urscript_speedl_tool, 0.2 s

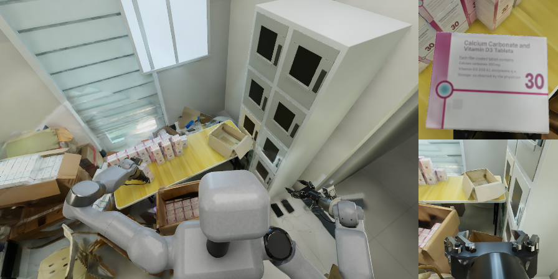R 432 948 453, -37 60 71, 88 0 47, 88. L -460 1191 597, 8 98 20, 95 -1 -31, 41. Camera 1212, -1 77 63, 100 2 0

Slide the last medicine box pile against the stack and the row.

speedl(in_tool([0.000, 0.000, 0.000, 0.00, 0.00, 0.00]), a=5) # right
rq_move(0) # right
speedl(in_tool([0.081, -0.003, 0.014, 0.08, -0.02, -0.29]), a=5) # left
rq_move(139) # left
